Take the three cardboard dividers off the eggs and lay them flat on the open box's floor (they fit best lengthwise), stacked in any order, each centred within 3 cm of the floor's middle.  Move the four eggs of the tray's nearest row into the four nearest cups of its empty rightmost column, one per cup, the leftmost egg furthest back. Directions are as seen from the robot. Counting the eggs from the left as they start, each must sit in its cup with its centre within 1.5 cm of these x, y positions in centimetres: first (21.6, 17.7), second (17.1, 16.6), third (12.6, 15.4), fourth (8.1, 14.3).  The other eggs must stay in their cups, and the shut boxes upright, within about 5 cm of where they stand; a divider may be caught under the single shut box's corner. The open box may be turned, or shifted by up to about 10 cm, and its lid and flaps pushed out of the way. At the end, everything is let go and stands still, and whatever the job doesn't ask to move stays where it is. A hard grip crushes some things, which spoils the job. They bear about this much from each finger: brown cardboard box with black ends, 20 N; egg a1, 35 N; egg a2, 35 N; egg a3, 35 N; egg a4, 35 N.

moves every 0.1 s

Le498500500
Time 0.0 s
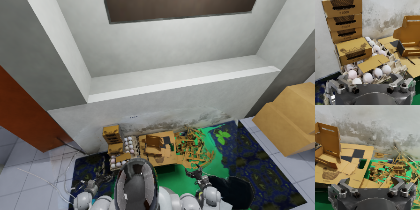C547 R567788346479557580596496528097e557755199 L397792339518559579598498479097e416757197

L501500502500502500500e492499501
L502501504500504501500e483497502
L503502505499506501500e475495503
L505502506499507501500e469493505
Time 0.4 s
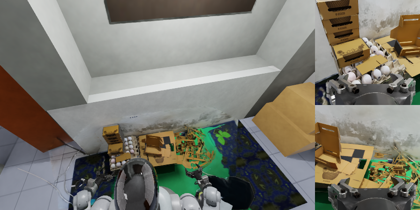C547 R567788346479557580596496528097e557755199 L398791340521559578597499474097e410756197

L505503507499509501500e462491507
L506504508498510502500e456488510
L505505509497511502500e451484514
L507506509497512502500e448481519
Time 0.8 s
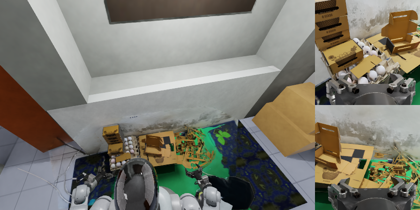C547 R567788346479557580596496528097e557755199 L401792345532562572591500459097e390750202

L506507509496513503500e445477523
L507508509495513503500e444473529
L507508511495513503500e445469535
L507509510494514504500e447466540
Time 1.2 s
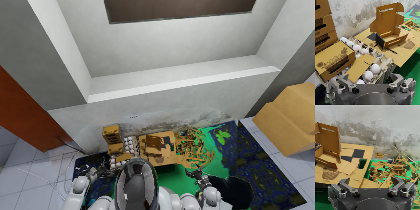C547 R567788346479557580596496528097e557755199 L404794349543567560581500442097e367738214

L506510510493514504500e450462546
L506510511493513505500e455459551
L505511511493513506500e461457555
L506510511493513506500e468455560
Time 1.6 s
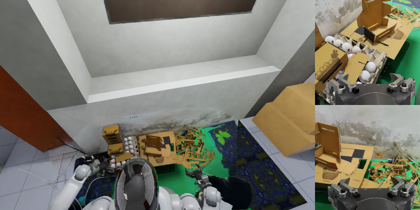C547 R567788346479557580596496528097e557755199 L408798354549575544568499427097e349721236

L504510512492512506500e475454563
L505510513492511507500e483454566
L505509515493511508500e491455567
L507509515494511508500e498456567
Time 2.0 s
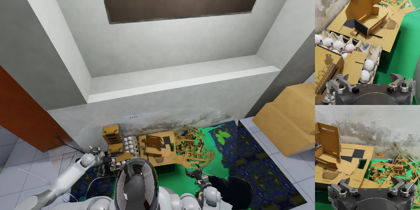C547 R567788346479557580596496528097e557755199 L411801359547584527555496417097e342703262

L507508517495510508500e506460566
L507507518495508508500e513461563
L508506519495508509500e518464561
L510506518496508508500e523468557
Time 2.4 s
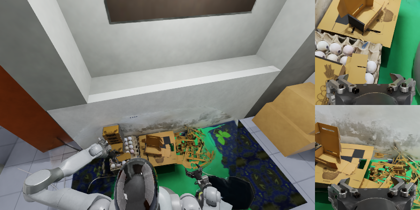C547 R567788346479557580596496528097e557755199 L415803366541590515545495411097e347687288

L511506518497507508500e527471552
L510506517498507508500e529475547
L512505515498506507500e530478542
L511505514499505506500e529482535
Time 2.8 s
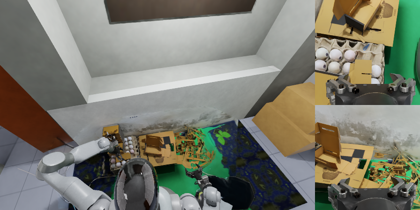C547 R567788346479557580596496528097e557755199 L420805373533594509537496407097e358677307

L511504512499505505500e527485530
L509504510499504504500e524489524
L508503509500503504500e520492519
L505503506500502503500e514494513
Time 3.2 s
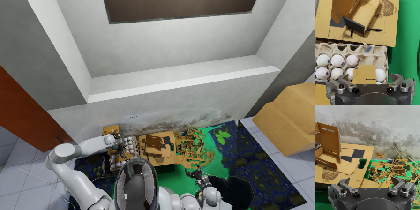C547 R567788346479557580596496528097e557755199 L425806377528596507532497405097e366673317

L503502503e509497508
Le503499503
hold
hold
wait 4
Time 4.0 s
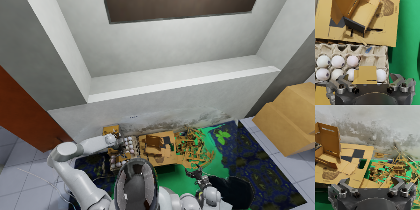C547 R567788346479557580596496528097e557755199 L425806378527596506532497405097e368672318

L502509501500500500475
L504519502500500501475
L507529502499500501481
L509532503500500500495
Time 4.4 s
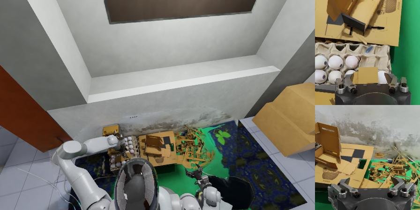C547 R567788346479557580596496528097e557755199 L427815379526596506532497405072e371676323

L506523503
L504517502
L506516504
L505516501
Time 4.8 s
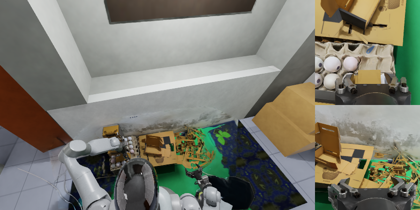C547 R567788346479557580596496528097e557755199 L428824379526596506532497405072e373682328

L505513501
L503507503
L502503501
L501500502500500500476
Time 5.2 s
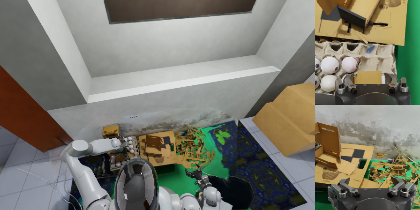C547 R567788346479557580596496528097e557755199 L429826379526596506532497405069e375684329

L502499501500501500476
L501499501500501500483
L501499500500500500493
L501499501500500500493
L501499500500500500493
L501492500500500500490
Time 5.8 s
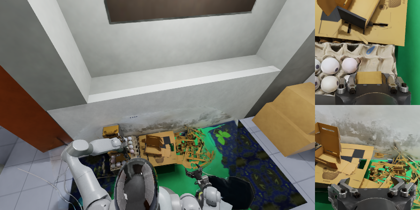C547 R567788346479557580596496528097e557755199 L430826379526596506531497405055e375684329

L501486500
L504476499
L507471496
L514470490
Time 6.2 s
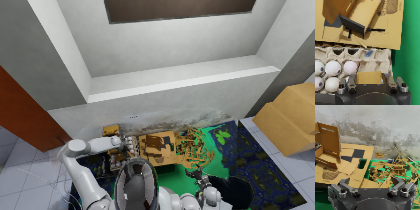C547 R567788346479557580596496528097e557755199 L432817379526596506532498405055e374678327

L519473485
L519481485e505482496
L514487488e507484499
L505495493
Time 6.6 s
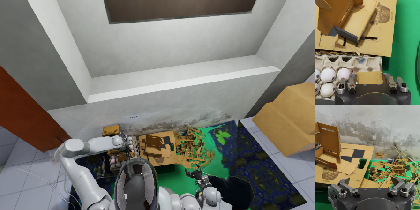C547 R567788346479557580596496528097e557755199 L438810375526596506532498405055e375672325

L501499497
hold
hold
L512503506501504500490e508504508
L550511518505514498490e527516527
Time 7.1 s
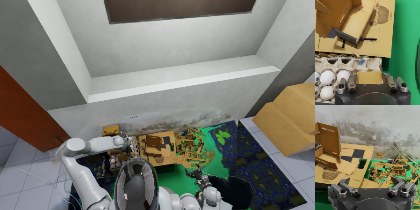C547 R567788346479557580596496528097e557755199 L439810375526596506530498405055e376672326

L601520523508525493490e549535544
L638524511508530488490e563550548
L640520494506527486490e560553538
L600511488503517489490e542540522
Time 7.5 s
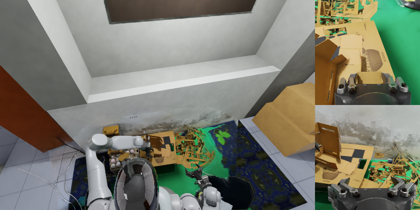C547 R567788346479557580596496528097e557755199 L488818379541591504492508401055e398689344

L542504495501506494490e517518508
L507500503
L498500503
L498500501
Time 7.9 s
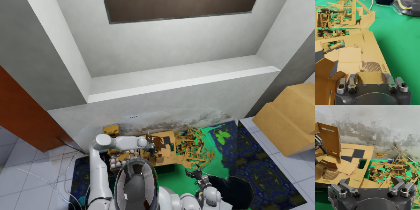C547 R567788346479557580596496528097e557755199 L498819378546589502486509401055e402693346

L498500501
hold
hold
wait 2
L504501511
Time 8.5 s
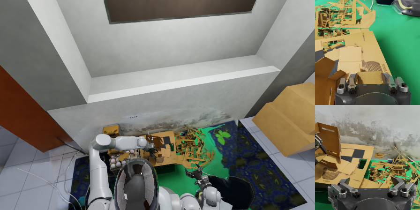C547 R567788346479557580596496528097e557755199 L498819379546589502487509401055e403694346

L507503520
L510506530
L512508533
L512508536
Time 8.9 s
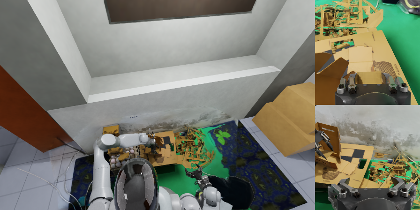C547 R567788346479557580596496528097e557755199 L501821390546589502486509401055e409698348

L505519525e512528503
L498531514e506533501
L494537504
L497529504
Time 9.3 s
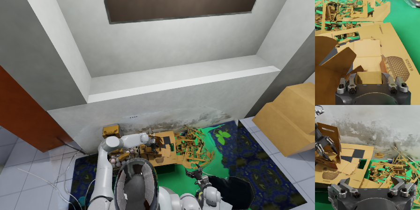C547 R567788346479557580596496528097e557755199 L501832395546589503487510401055e413708349

L500523503
L501514500
L501507499
L501502500500500500514
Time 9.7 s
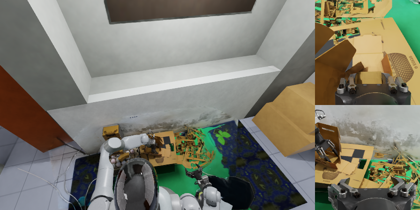C547 R567788346479557580596496528097e557755199 L501837396546589503487510401055e414712348

L501502499499500500511
L499495497499500500508
L498487496
L495474496
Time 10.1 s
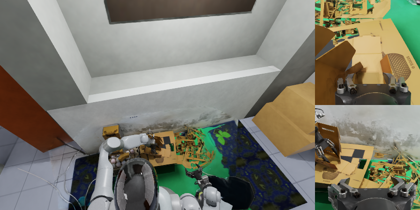C547 R567788346479557580596496528097e557755199 L500835395546589502487509401065e413710348

L493466496
L492466487
L492471478e472481493
L494482476499501500532e476490494
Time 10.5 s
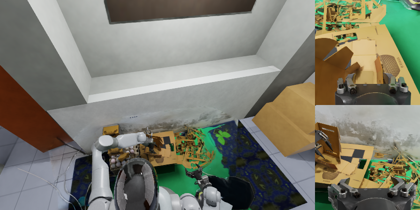C547 R567788346479557580596496528097e557755199 L495822390545589503488509401069e404700347

L498488480499501500532
L500494489500501500523
L501497496500500500506
hold
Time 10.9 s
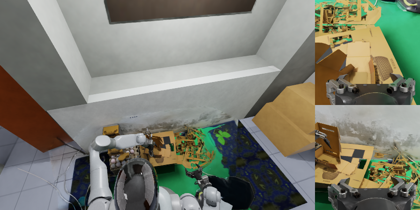C547 R567788346479557580596496528097e557755199 L495820386545589502487509401096e400699346

hold
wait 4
L489502498501502503500e498496499
L460509492503507512500e496485498
L420515487505513524500e494471496
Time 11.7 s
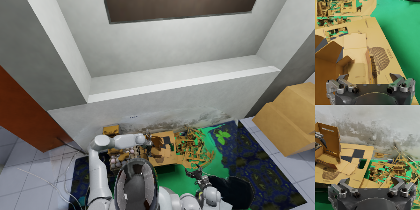C547 R567788346479557580596496528097e557755199 L489821385539592502482510402096e400696345

L388512485507516532500e492460492
L369501487507516536500e490455489
L363489487507515536500e490454486
L377479489506512532500e491459485
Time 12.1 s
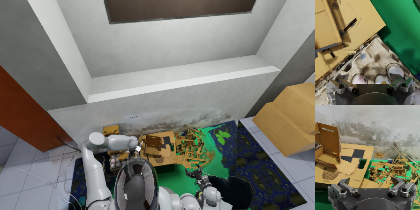C547 R567788346479557580596496528097e557755199 L432821380485598510454503411096e396678341

L403476489504508525500e493468486
L441483492502505515500e496480491
L476493495500502506500e498492496
L494499497
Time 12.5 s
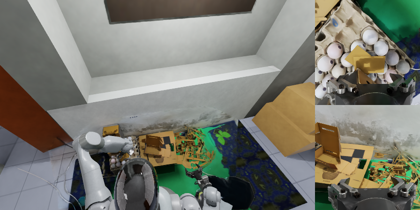C547 R567788346479557580596496528097e557755199 L411815377468594514449495414096e395670337

hold
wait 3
L496511501
L492521502
L490527501
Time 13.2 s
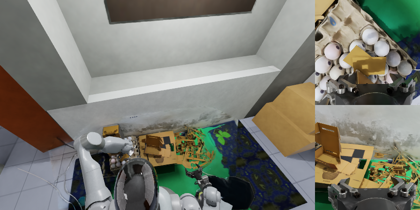C547 R567788346479557580596496528097e557755199 L410820377468594514449495414096e395673338

L491525503499500499500
L493521503
L493516503e508508506
L497510501e510502505
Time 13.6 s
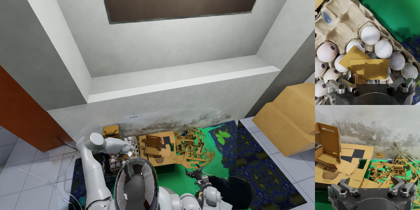C547 R567788346479557580596496528097e557755199 L407828378469594513449496414096e395678340

L498504501
L499502500500501500482
L500502500500501500482
L501502499500500500486
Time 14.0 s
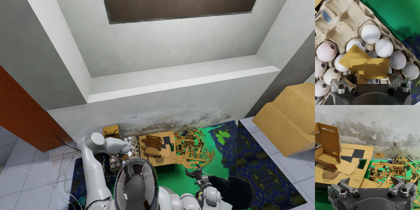C547 R567788346479557580596496528097e557755199 L406828379469594514449496414085e396678341

L501502499500500500493
L501502499500500500493
L501502499500500500494
L504498497500500500490
L508494494
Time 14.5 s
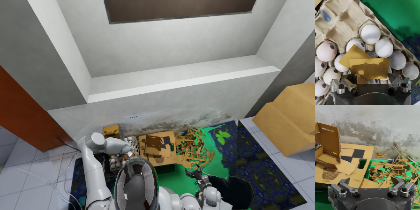C547 R567788346479557580596496528097e557755199 L407828378468594514449496414085e397678341

L514493491
L517494493e513492502
L515486494e512485500
L510476496
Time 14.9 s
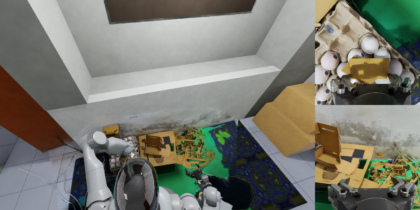C547 R567788346479557580596496528097e557755199 L413824375469594514449495414085e400674341

L506472498
L506474498
L504485499
L502494500
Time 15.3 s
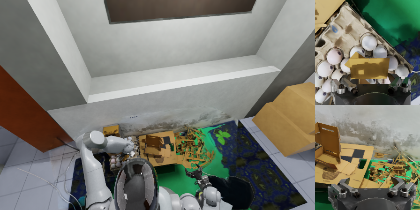C547 R567788346479557580596496528097e557755199 L414816374469594514449496414085e400668338

hold
hold
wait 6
L504501503500502500490e501501501
L514504508500507499490e503505503
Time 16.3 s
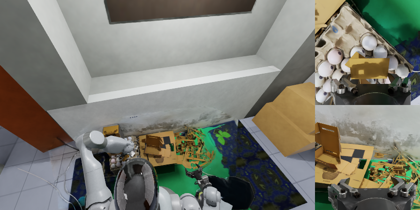C547 R567788346479557580596496528097e557755199 L415816374469594514448496415085e400668338

L528508515500514497490e505511506
L542511520500519496490e508516509
L553512524500524496490e510521511
L562513525500527496490e511525512
